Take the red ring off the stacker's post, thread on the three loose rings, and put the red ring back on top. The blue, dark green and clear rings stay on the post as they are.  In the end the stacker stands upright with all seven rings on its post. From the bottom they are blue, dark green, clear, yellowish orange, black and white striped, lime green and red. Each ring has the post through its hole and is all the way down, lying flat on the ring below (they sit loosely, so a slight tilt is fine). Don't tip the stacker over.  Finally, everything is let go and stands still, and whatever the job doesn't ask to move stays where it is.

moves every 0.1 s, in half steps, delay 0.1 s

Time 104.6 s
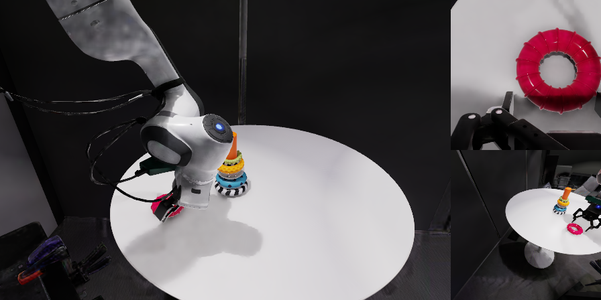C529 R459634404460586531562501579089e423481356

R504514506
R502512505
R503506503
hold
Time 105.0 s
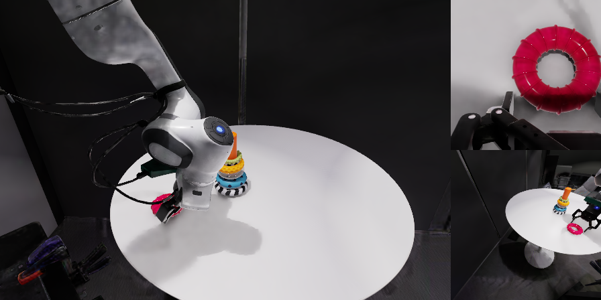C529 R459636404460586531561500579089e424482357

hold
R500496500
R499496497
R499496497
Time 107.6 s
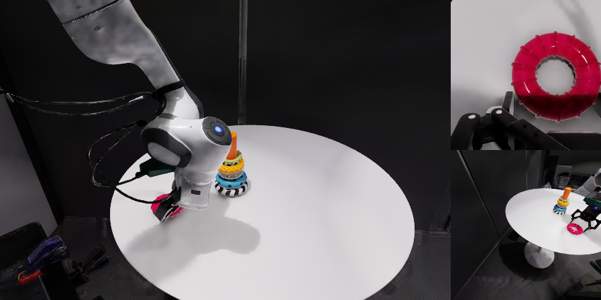C529 R458636406459586531561500580089e424482357

R499502504
hold
hold
R499502502499502497494
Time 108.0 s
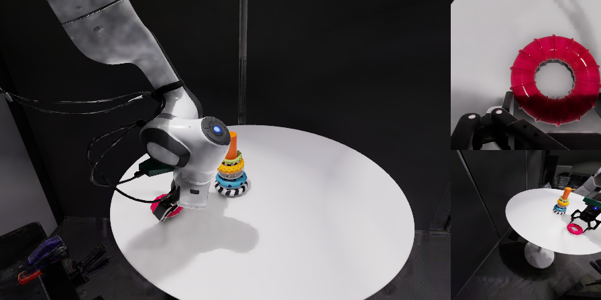C529 R457636406459586531561500579089e424482357

R499500502498500499494
R497500501498500499493
R497502501498500499495
R500502500498500499490
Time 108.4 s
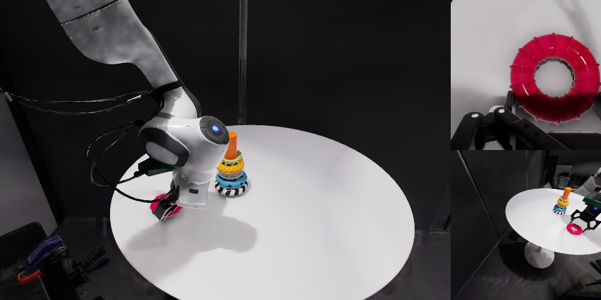C529 R457636407460586531561500579085e423482357

R501500498498502499490
R501500498498502499479
R501502498497502501479
R501502498499502502479
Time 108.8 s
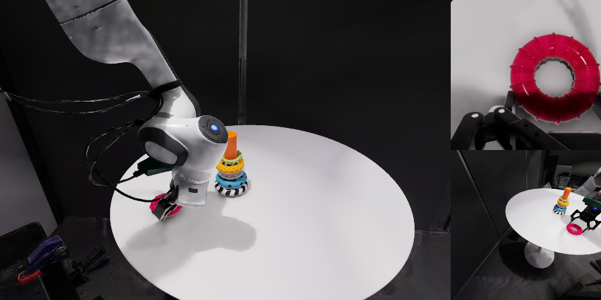C529 R457636407460586531561499580085e423482357

hold
hold
hold
R501490498
R501480498
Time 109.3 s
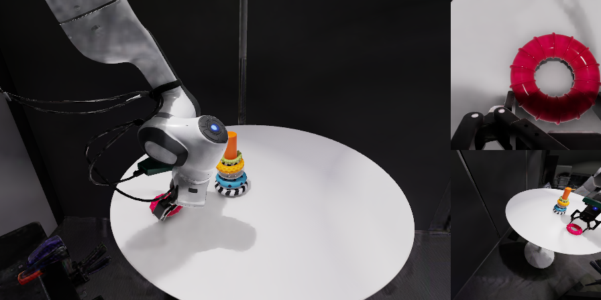C529 R457636407460586531561500579085e423481357

R500452500
R499424504
R504398508
R508380509
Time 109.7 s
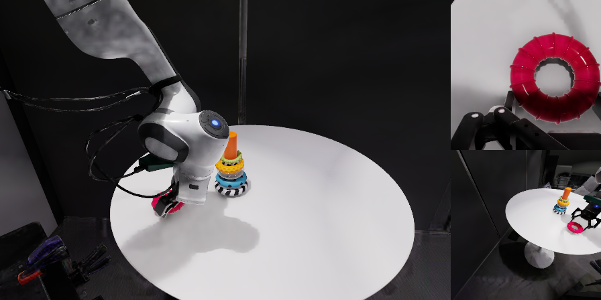C529 R459630407461587532563499578085e421478355

R521362513499496502490
R533350515
R544338519497498501490
R553330525
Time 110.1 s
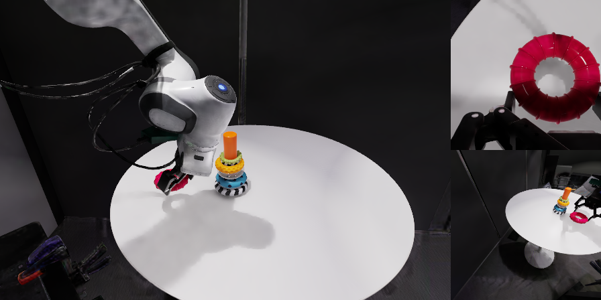C529 R464611410462587532563499578085e415470348

R560330529
R564332530496498501490
R576354537493498502490
R589374541491498501490
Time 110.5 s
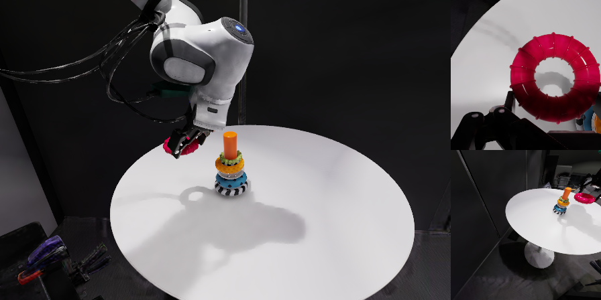C529 R473585416462586533564498577085e412465342

R606426549491498501490
R622470552491498501490
R626524552491496501490
R624560551489496502490
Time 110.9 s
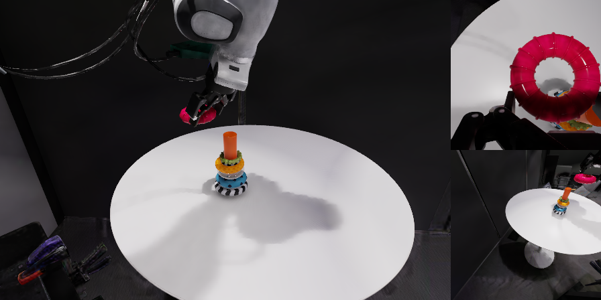C529 R487572423464587534565498576085e415469344

R607574545490494503490
R591570544492496504490
R567552538494496504490
R548532531
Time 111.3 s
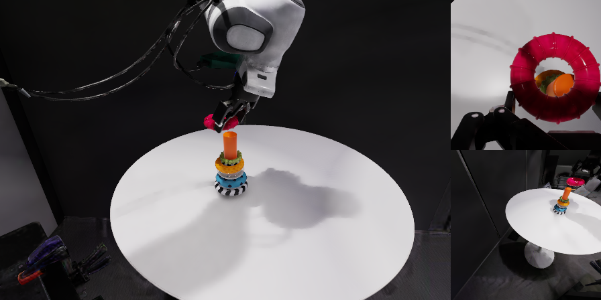C529 R499581427464588530565501576085e424478352

R530514523
R518504517
R511500512
R508500509
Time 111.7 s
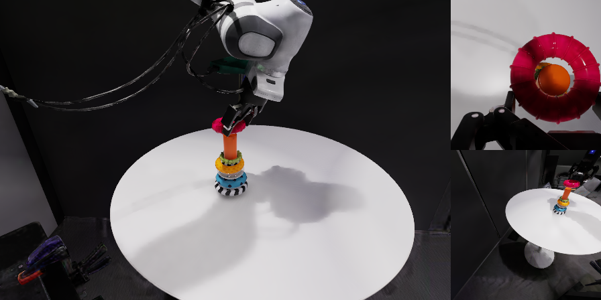C529 R503584430464589529564502577085e428484355

R506502506
R505504504
R504504501
hold
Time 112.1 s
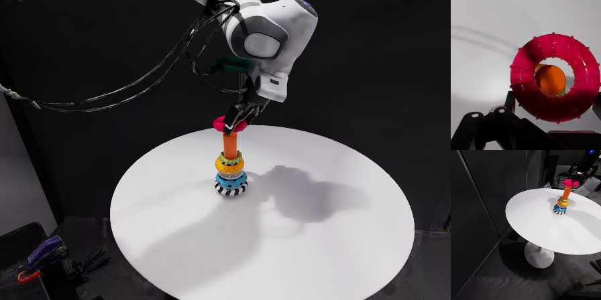C529 R504584430462588529564502577085e430486355

hold
hold
R496498499
R497498497
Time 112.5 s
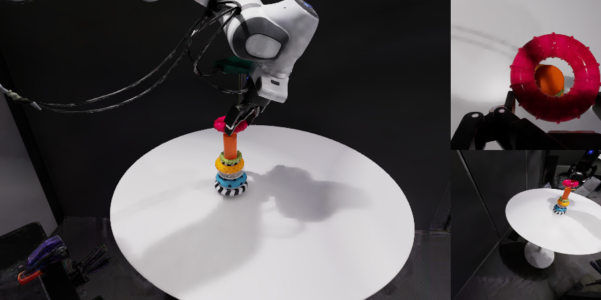C529 R504584431462588529564502577085e431486355

R497498497
R497498497
R497498497
R497498497
R497498497
R497498497
R497498497
R497498497
R497498497
R497500497
R497500497
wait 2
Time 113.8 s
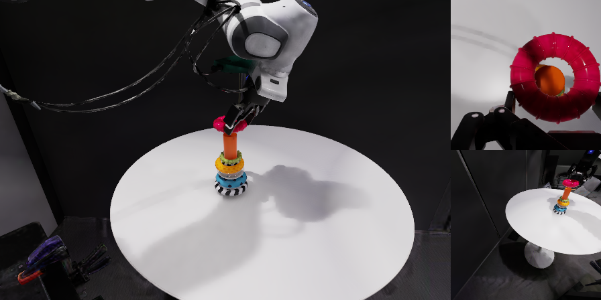C529 R504584431461588529564503577085e430486355

hold
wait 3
R504508501
R504514499502500501490
R504520499503500503490
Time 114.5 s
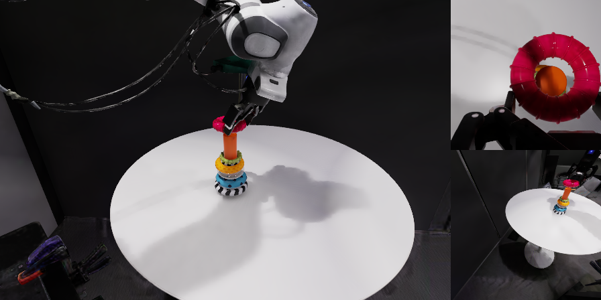C529 R503584430461588529564503577085e430486355

R506526502
R509530503
R511534506
R512538508
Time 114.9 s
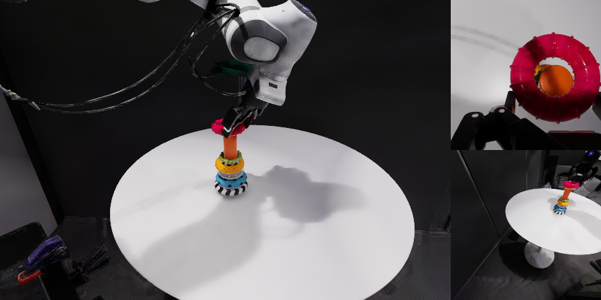C529 R502587429460587528564505577085e430486355

R514538509506500500490
R515538512506500500490
R514538513508500501490
R514550513509498499490
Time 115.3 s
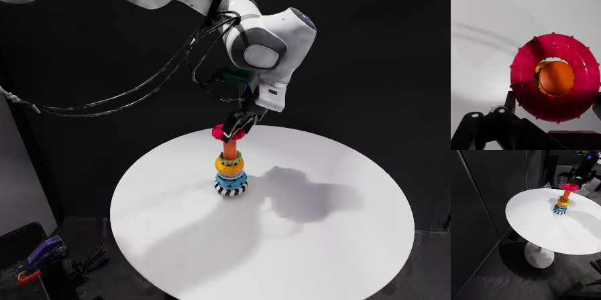C529 R502591429460588527564506576085e431488356

R514560515509498499490
R511570517511498499490
R511574517510498501490
R511564517510498501490
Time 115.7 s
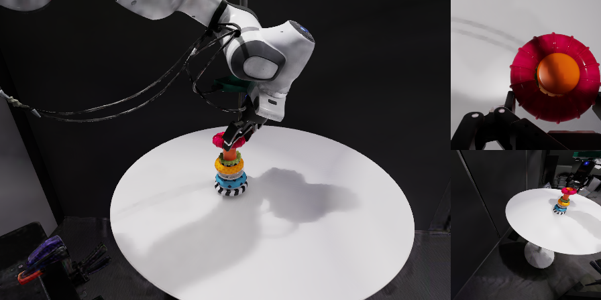C529 R503597428460588526564506576085e432490357

R511552517511498499490
R513532517511498499490
R512518519511498499490
R513510517513500500514
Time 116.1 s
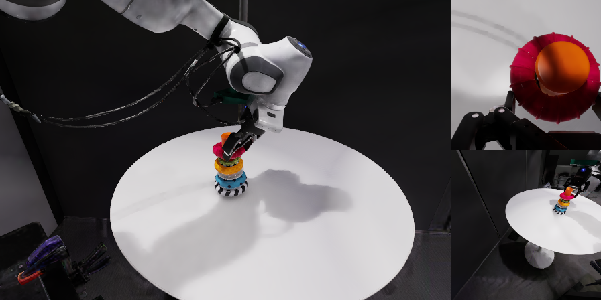C529 R502603428460588526564507577085e433493358

R513508517513500500500
R513508517513498500500
R511508517511498499500
R511508512508498501500
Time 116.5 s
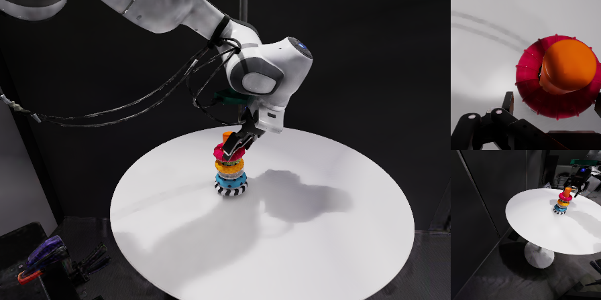C529 R503603429460588527564505577089e434493358

R509508510
R508506509
R506502506
R502500505
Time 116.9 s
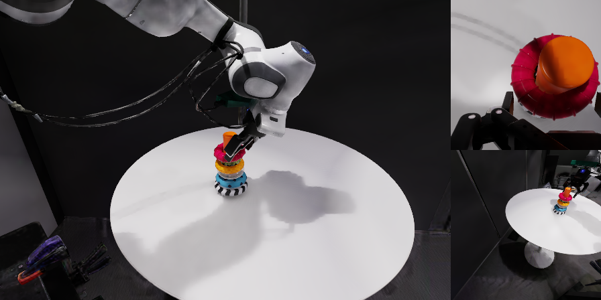C529 R504605430460587530564503577089e435494358

hold
hold
hold
R497498497
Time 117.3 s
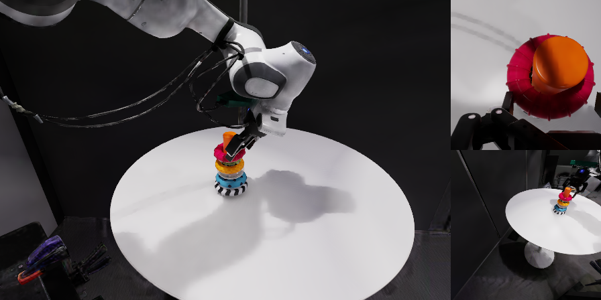C529 R504605431460587530563502577089e435495358

R497500497
R497500497
R497500497
R497500497
R497500497
R497500497
R497500497
R497500497
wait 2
R504494493
R510488491
R522470478
R536452470
R553432457
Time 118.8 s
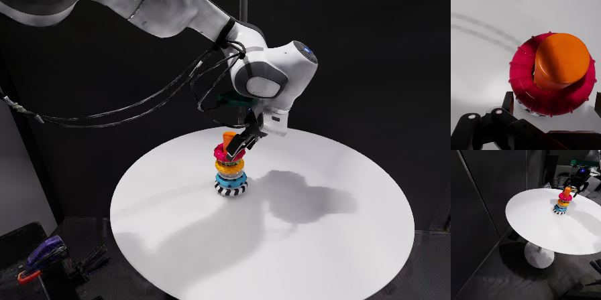C529 R506603429460586530563503577089e436495357

R564420448
R571422440
R572430438
R565448446
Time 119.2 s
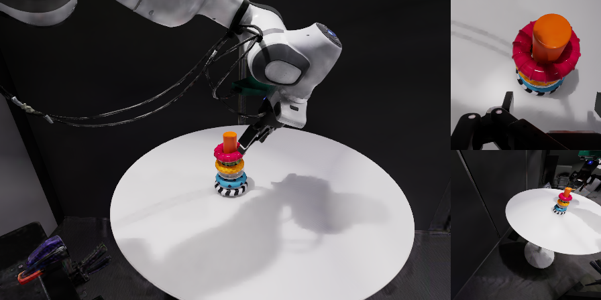C529 R514594422459586531564502577089e438494354

R556464454
R542480470
R534494482
R522502491497496497500
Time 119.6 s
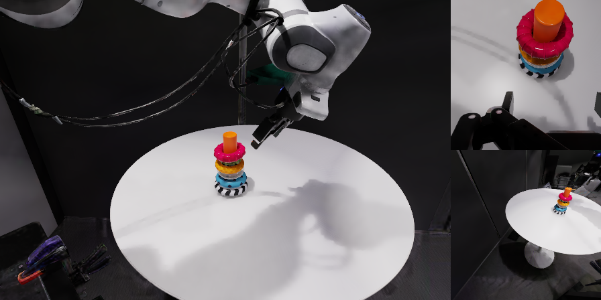C529 R521586415459586532565502576089e441495350

R516506497497496497500
R511506498
R510504497
R508502496
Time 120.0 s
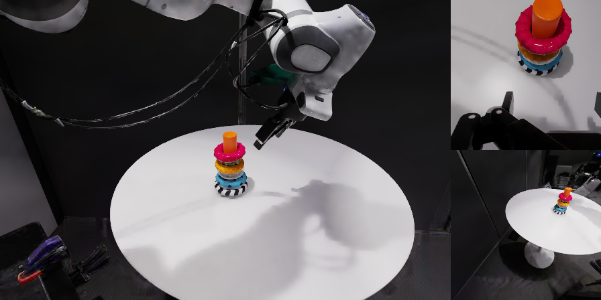C529 R522587415459586532565502576089e442496350

R508500496
R508500496
R505500498
R505502498
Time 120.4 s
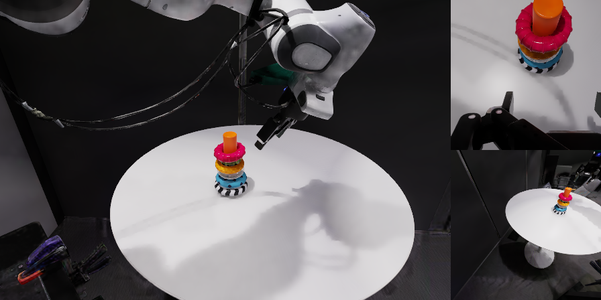C529 R523587415460586530564502577089e443497350

hold
hold
hold
hold
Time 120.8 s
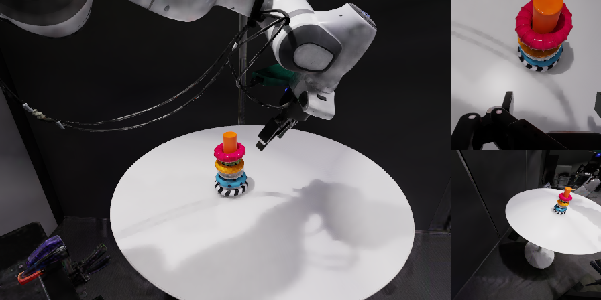C529 R524587414460587530564503577089e443498350

hold
hold
hold
hold
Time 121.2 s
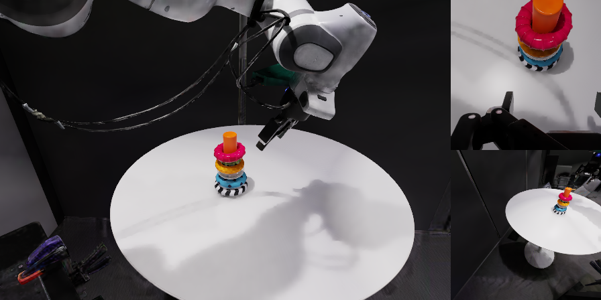C529 R524587414460587530564503577089e443498350

hold
hold
hold
hold
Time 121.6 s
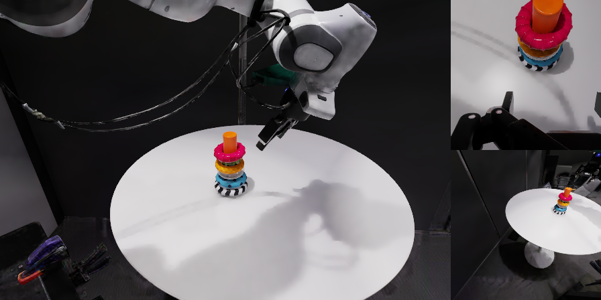C529 R524587414460587530564503577089e443498350

hold
hold
hold
hold
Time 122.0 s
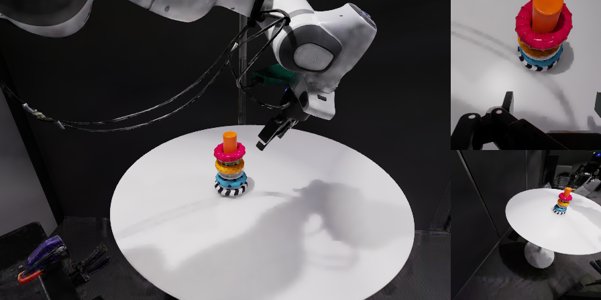C529 R524587414460587530564503577089e443498350

done
